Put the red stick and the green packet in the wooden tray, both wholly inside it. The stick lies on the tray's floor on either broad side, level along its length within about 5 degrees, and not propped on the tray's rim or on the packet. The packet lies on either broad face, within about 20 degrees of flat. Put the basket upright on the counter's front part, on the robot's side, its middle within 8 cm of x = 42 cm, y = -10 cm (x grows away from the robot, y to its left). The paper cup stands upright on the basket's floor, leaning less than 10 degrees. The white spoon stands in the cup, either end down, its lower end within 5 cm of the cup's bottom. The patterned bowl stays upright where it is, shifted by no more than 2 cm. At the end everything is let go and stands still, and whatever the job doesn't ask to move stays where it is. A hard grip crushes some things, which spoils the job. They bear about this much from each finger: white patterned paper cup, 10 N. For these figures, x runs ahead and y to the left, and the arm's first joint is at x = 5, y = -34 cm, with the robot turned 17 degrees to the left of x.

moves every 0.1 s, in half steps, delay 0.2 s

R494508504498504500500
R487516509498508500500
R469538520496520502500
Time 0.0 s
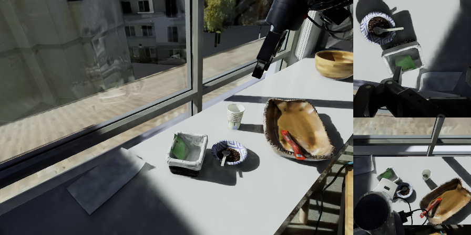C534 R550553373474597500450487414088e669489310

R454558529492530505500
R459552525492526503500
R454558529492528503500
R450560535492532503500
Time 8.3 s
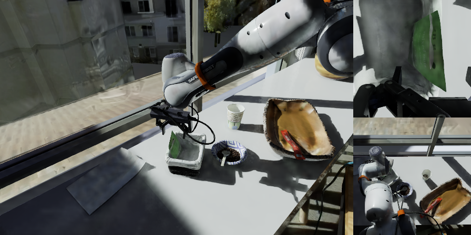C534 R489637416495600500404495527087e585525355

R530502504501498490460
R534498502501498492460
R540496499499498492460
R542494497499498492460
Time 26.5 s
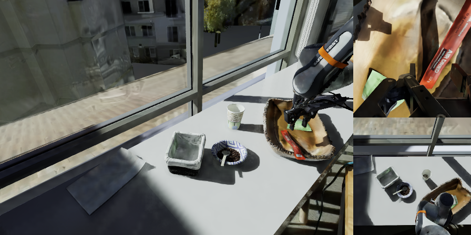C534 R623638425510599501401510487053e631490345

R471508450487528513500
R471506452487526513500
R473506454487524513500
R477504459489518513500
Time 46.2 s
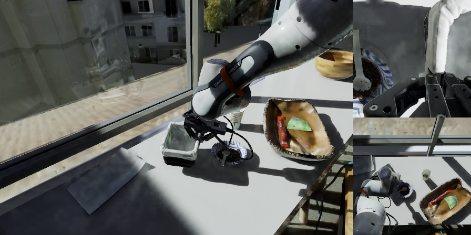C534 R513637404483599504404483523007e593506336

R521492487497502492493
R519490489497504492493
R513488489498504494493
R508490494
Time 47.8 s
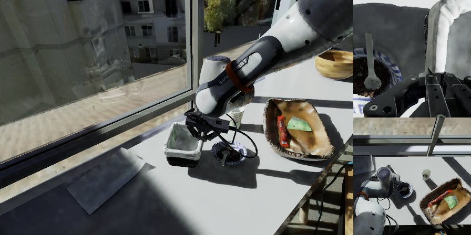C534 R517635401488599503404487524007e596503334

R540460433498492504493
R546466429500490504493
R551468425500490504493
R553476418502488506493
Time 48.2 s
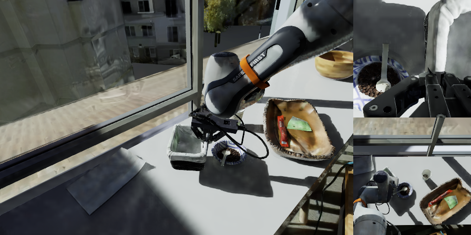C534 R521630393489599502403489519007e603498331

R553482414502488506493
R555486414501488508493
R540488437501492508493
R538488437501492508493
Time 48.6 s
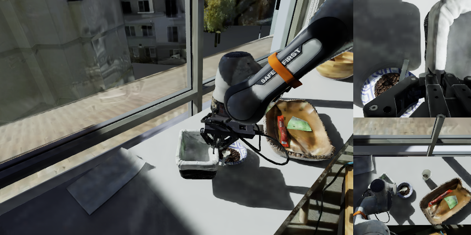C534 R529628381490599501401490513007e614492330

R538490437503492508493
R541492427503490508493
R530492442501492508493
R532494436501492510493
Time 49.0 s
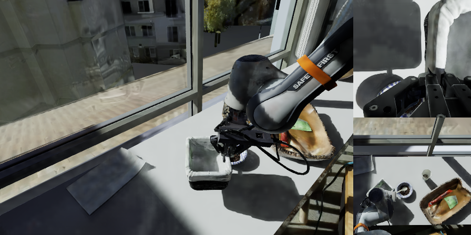C534 R535628373490600501401490509007e622489331

R532498434501490510493
R537502423501488510493
R524500438501492508493
R524506438499492508493
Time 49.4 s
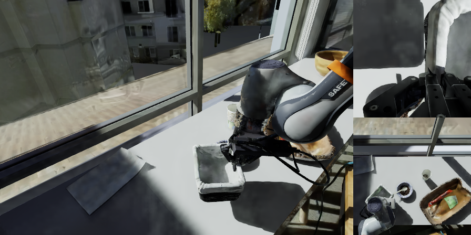C534 R543629362490600500401490503007e630487332

R526512438501492508493
R530518434501490508493
R528534436501492508493
R523542444501492508493
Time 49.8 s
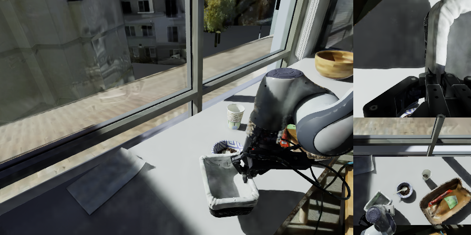C534 R549632352490600499401490498007e635486332

R513542459501494508493
R502544476501498508493
R494544492502498506493
R488544505504498506493
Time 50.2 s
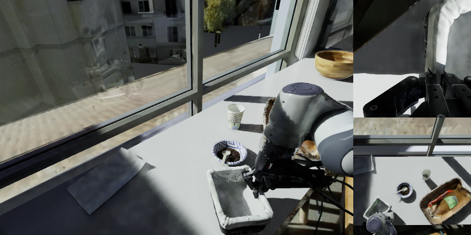C534 R554637343489599498401489495007e634486331

R487540515506496504493
R485530519508496503493
R481524519508496503493
R479522519508498503493
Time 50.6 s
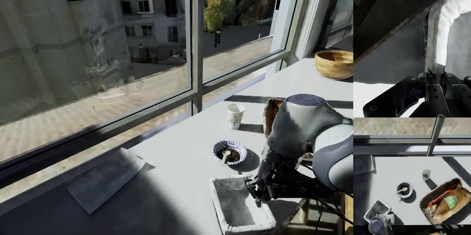C534 R556643340488599496401488495007e628487328

R479522517508498503493
R481522519508498503493
R481520521508498503493
R484518525508498503493
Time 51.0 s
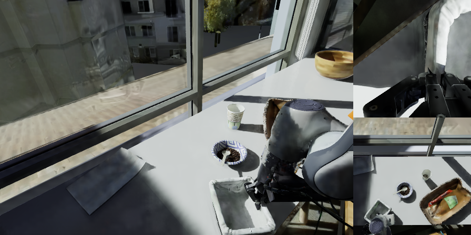C534 R556645339488599496401488495007e623488325

R484514527506498504493
R484510527506498504493
R484506527506498504538
R486506527506498504538
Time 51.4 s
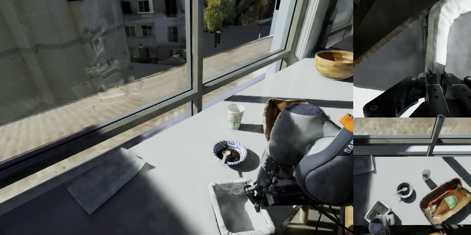C534 R555647339488599496401488494007e620489323

R486506525506500504536
R487506523506500504527
R491508519506500502518
R495508512504498500509
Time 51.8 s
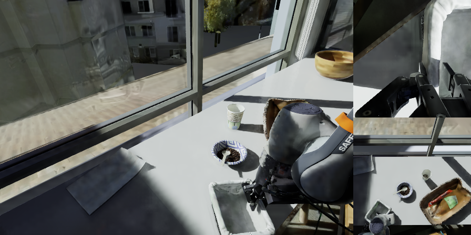C534 R554647340487599497401487494032e620489323

R499506508
hold
hold
R500496498
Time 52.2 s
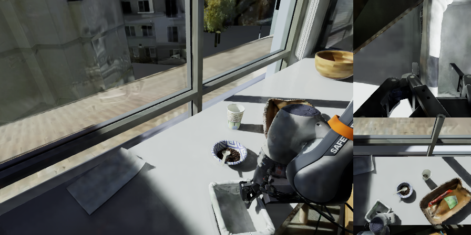C534 R553648342487599499401487493046e617490322

R500496498
R500496498
R500496498
R502496498
R502496498
R502496498
R502496498
R502496498
R502496498
R502498498
R504500498
R506500498
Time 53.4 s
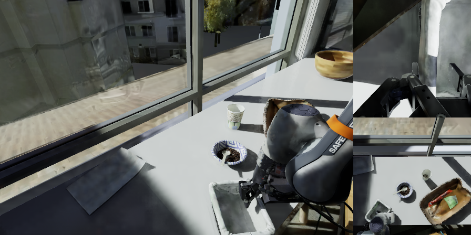C534 R553648342486599499401486493046e617490322

R506500498
R504500498
hold
hold
hold
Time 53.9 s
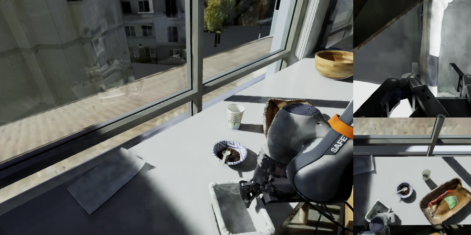C534 R553648343487599499401486492046e618490323

hold
R502488498
R504476498
R508448503
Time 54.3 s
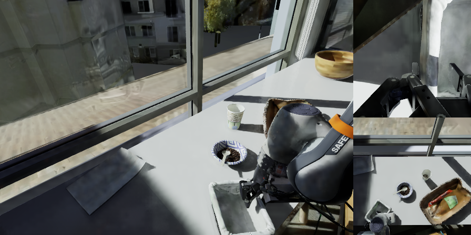C534 R553648343487599499401487493046e619490323

R514424503496498498500
R515410519494490494540e645474573
R517398539491482491540e647480567
R510408569489472485539
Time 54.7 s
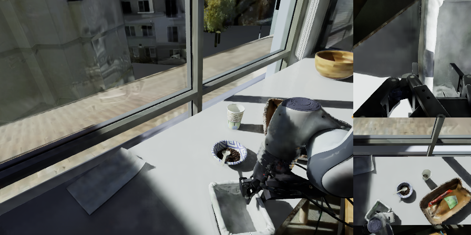C534 R553643343488599500401488490047e626488327

R502424588487466481530
R495452572491470485522
R489466577493466482513
R489476581493460478500
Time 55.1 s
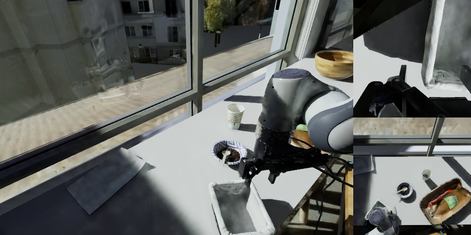C534 R556631351496600494402495479080e641486335

R486484567495468480500
R481484577495464480500
R481484581494460476500
R480488567495466480500
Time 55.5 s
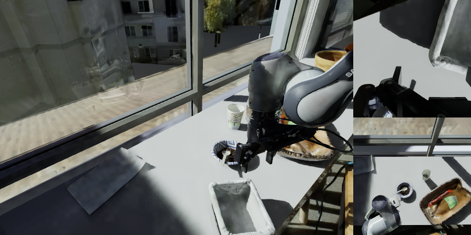C534 R557626361505599490407501464088e640486336

R477488576495464478500
R477490584492458474500
R478494568493466480500
R477498578493464478500
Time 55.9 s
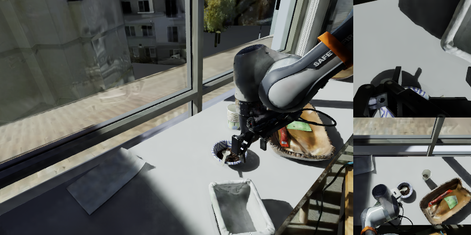C534 R557623371516598489415508448088e632487335

R477504586490460475500
R478506570491468481500
R475510578491464479500
R475512582488458475500
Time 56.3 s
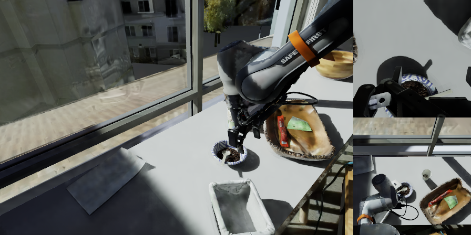C534 R557621380526596490424514436088e622489332

R476512562491466481500
R472516570489464479500
R473518576486460477500
R474516560489468481500
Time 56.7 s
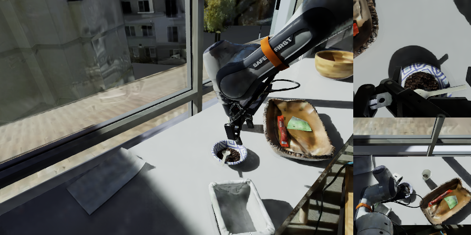C534 R557621392537593493438519424088e610494331

R475516572488464477500
R475516580486458475500
R476516564489464479500
R475518572486462477500
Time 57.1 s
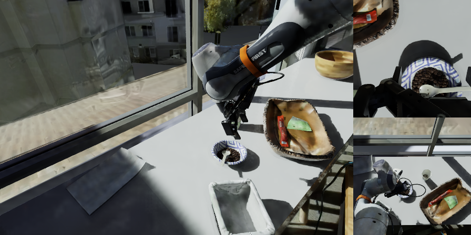C534 R557621401546589496451521415088e600500332

R477520580486458475500
R476518562487466479500
R476520570486462477500
R475522578484458475500
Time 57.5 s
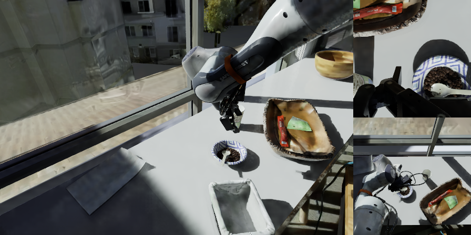C534 R556620411555584502469523408088e593507334

R476520562487466479500
R476524568485464479500
R477526576484460475500
R476526560485466479500
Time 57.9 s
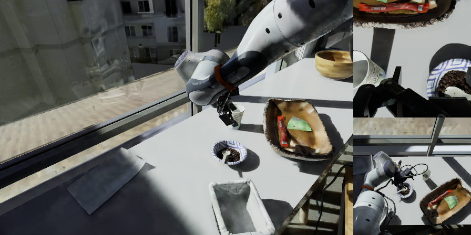C534 R556620423563577511489522403088e586514338

R476534566485464477500
R475540574482460475500
R478538558485468481500
R476546566483466479500
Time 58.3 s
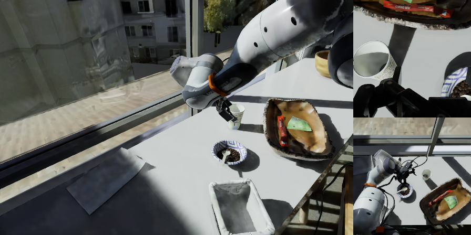C534 R555620434568571519508519402088e582521341

R476550570483464479500
R476548562483466481500
R476552560485468483500
R473554554485470487500
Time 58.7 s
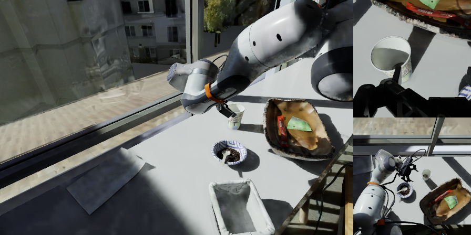C534 R555622443572564527524514404088e579527344

R473554550485472489500
R473552542485476491500
R474548534488480493500
R476546530488482495500
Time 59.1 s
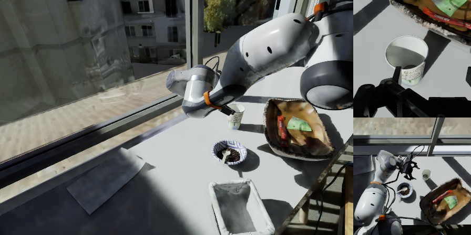C534 R555624451573559534536509407088e577532346

R476546526488484495500
R477548523488484497500
R477548523488484497500
R477548523488484497500
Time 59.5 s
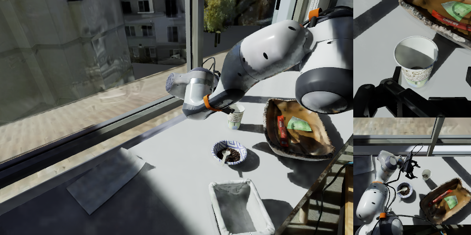C534 R554624454573557538542506409088e576535348

R479546519488486497500
R479546513488490499500
R481544509488492501500
R480544505490492501500
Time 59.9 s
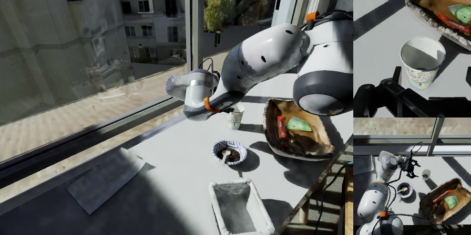C534 R554625457573555540546504411088e576537348

R480542503490494501500
R480542503490494501500
R484538505492494501500
R490526505494496500500
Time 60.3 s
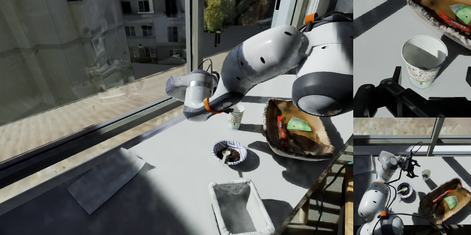C534 R553627457573556540547503412088e576538349

R494514502
R496504500
R498498496
R500496496
